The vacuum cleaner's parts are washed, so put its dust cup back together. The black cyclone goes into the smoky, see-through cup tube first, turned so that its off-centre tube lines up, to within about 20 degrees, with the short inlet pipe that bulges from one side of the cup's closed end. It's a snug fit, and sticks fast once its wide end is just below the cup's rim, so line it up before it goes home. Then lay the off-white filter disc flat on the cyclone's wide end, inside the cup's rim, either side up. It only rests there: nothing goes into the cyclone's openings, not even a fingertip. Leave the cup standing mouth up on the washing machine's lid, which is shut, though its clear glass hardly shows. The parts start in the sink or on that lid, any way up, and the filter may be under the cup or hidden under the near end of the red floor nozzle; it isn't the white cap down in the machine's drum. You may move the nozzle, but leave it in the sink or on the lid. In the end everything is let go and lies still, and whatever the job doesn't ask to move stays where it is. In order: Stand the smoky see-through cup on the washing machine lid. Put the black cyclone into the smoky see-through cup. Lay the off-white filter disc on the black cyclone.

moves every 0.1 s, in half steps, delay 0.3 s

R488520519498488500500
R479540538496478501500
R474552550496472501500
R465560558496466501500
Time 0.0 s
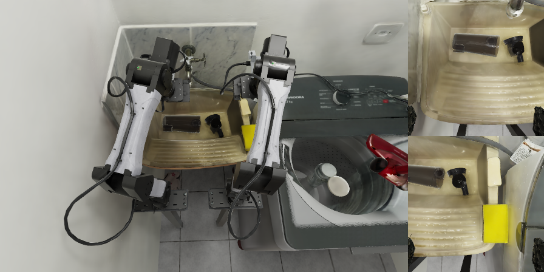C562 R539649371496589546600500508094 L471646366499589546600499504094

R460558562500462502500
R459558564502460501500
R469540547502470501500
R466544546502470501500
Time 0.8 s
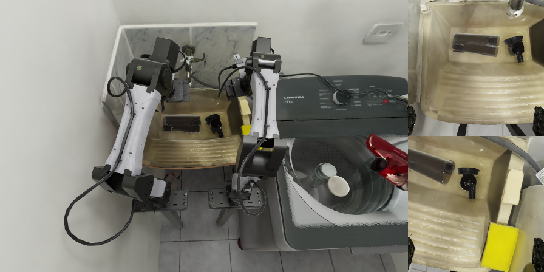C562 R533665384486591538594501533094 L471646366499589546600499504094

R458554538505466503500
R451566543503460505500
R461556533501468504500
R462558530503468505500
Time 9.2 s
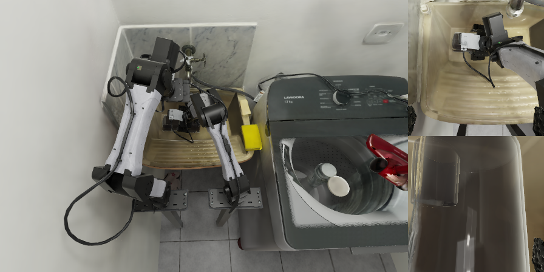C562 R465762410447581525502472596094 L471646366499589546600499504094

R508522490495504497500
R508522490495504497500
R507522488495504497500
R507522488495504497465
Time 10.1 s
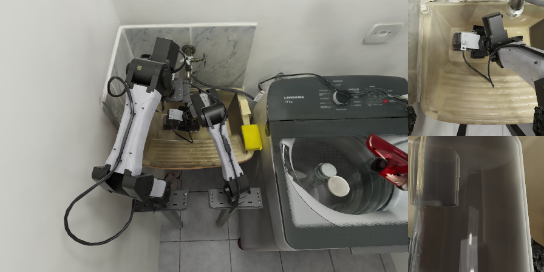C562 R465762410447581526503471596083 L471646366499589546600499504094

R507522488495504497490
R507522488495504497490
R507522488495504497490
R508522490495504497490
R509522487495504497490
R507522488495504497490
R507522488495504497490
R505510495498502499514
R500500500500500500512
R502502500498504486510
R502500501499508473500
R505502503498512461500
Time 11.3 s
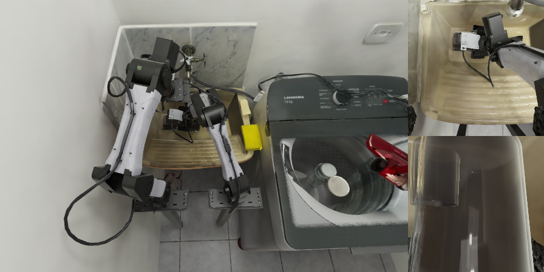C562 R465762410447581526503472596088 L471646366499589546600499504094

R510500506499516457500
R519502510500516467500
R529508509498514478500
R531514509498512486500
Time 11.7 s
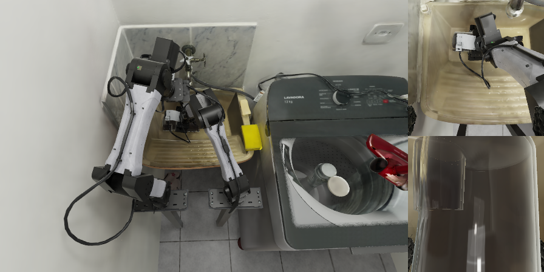C562 R463763409457587525500472596093 L471646366499589546600499504094

R528514511498510492500
R520504515501508496500
R517496518501506498500
R515492517501506498500
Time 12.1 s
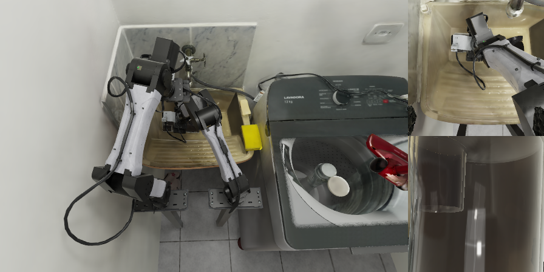C562 R464765408467591525499473596093 L471646366499589546600499504094

R515492517501506498500
R517492516503506497500
R515492517503506497500
R514492515504506499500
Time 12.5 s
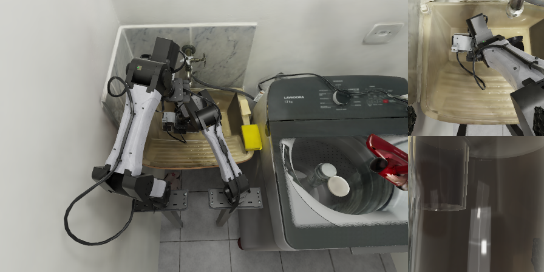C562 R464766408468591525499474596093 L471646366499589546600499504094

R509492512
R506494509
R506494507
R504494507
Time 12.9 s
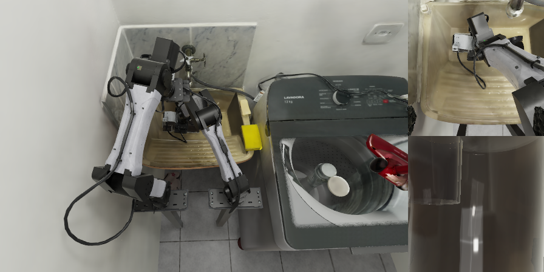C562 R465766409469591526500473596093 L471646366499589546600499504094

R503494505
R503494505
R500496502
R500496500
R498496499
R498496499
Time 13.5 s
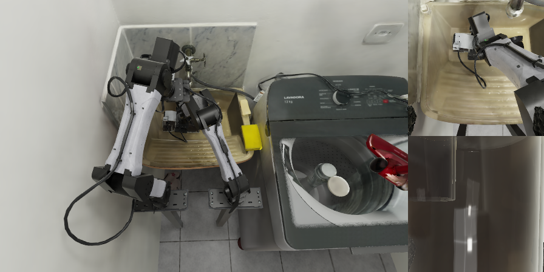C562 R466765410469591527502473596093 L471646366499589546600499504094

hold
R498496499
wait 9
R498498500500500500466
R498498500500500500466
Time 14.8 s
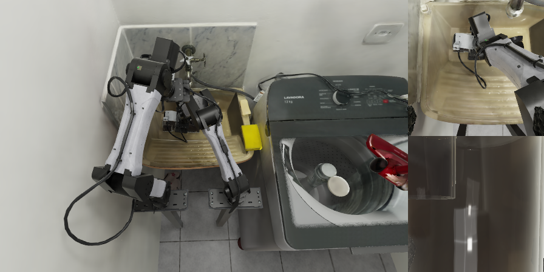C562 R466765410469591527502473596093 L471646366499589546600499504094

R498500500500500500476
R498500500500500500476
R498500500500500500476
hold
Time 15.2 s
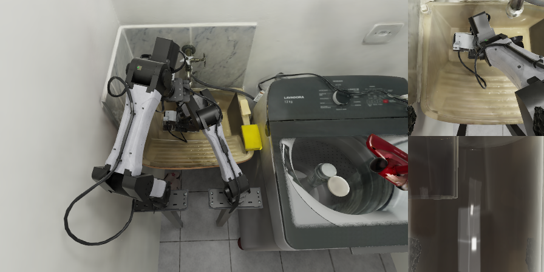C562 R467765410470591527502472596084 L471646366499589546600499504094

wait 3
R501474504497498505490
R506448507494494510490
R509432504501490518490
R507418504509486529490
R497406495522478538490
R483400492532470545490
R476390488536464544490
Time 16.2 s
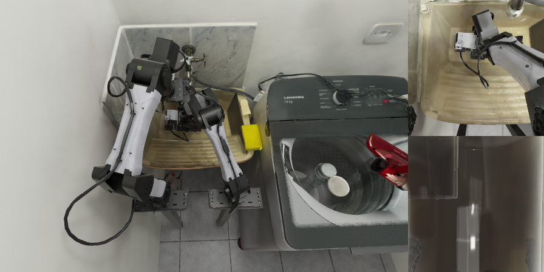C562 R469764409469592524503476597084 L471646366499589546600499504094

R475380492538462542490
R475376498539464538490
R489380497535466530490
R505390488530466521490
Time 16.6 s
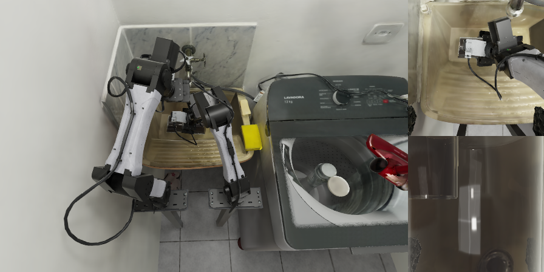C562 R474753401455586525500472596084 L471646366499589546600499504094

R519398479526466514490
R516422481521472511490
R524432473516474504490
R532438465510474499490
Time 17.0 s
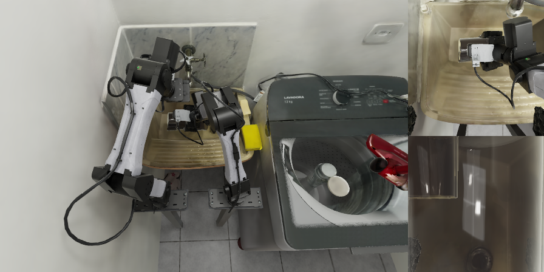C562 R476739399444578529493461592084 L471646366499589546600499504094

R546436455507474494490
R537442466507478496490
R539444465506480492490
R543448458503480487490
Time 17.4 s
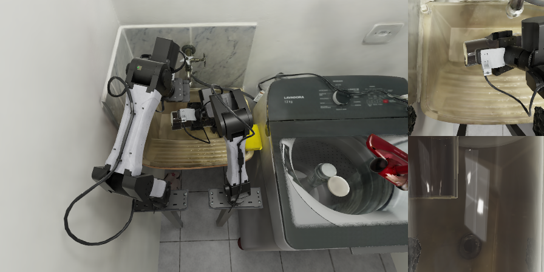C562 R482730395443577529485456589084 L471646366499589546600499504094

R554446453499482482490
R546454463500486484490
R549454465501488479490
R551452466499490473490
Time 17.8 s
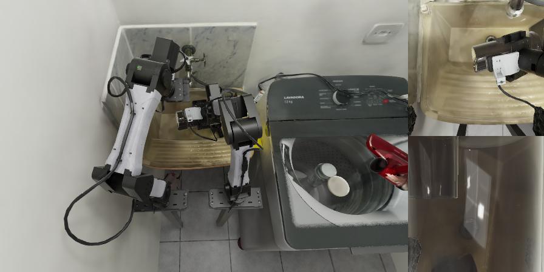C562 R489722392446579528479454586084 L471646366499589546600499504094

R559438466500490469490
R546444480502492477490
R546438486502494475490
R551436483501498471490
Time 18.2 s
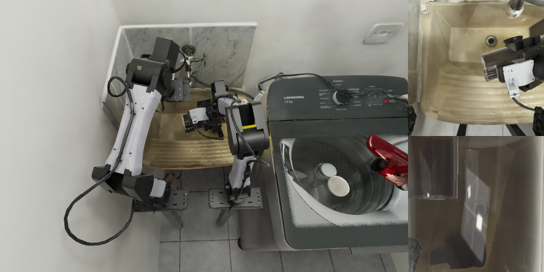C562 R498715386456586526470459586084 L471646366499589546600499504094

R555430480500500469490
R560422476502502467490
R563420473501506463490
R558432475499506465490
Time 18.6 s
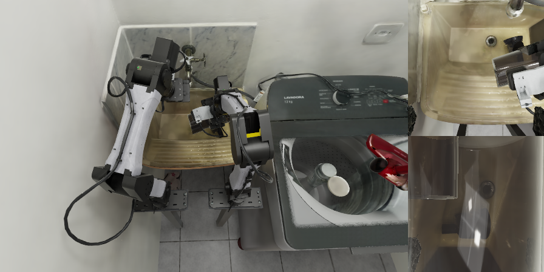C562 R506707383468591526465463586084 L471646366499589546600499504094

R560432470499508463490
R562430468498510461490
R554434470499510465490
R558430469501514465490 L516518513496500499500
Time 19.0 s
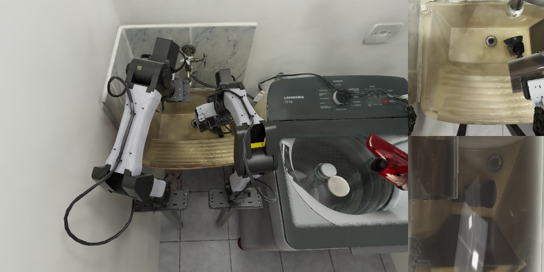C562 R514697380485595528463468587084 L471646366499589546600499504094

R559428464501518463490 L533538525494500500500
R556434467500518467490 L539546531492498500500
R559432466502518467490 L547558540492496500500
R565434463502520467490 L547558546494494500500
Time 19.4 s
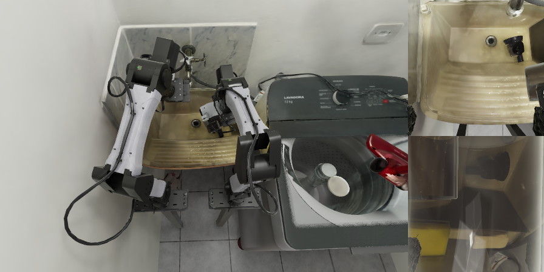C562 R523688375503596528464475590084 L472647366499589546600499504094

R569434462502520467490 L547556546496494501500
R575432462502522467490 L547560548496492501500
R579432461501524465490 L547562548496492501500
R583434460501524465490 L547564546496490501500
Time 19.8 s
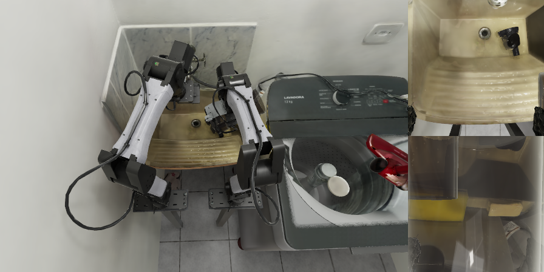C562 R531680371520594527469480593084 L480656370500592539600498502094

R589436459501526465490 L547566546496490501500
R592436456501526465490 L546568544499490502500
R594436455499526465490 L546570542499492502500
R596440457499526465490 L543574540499492502500
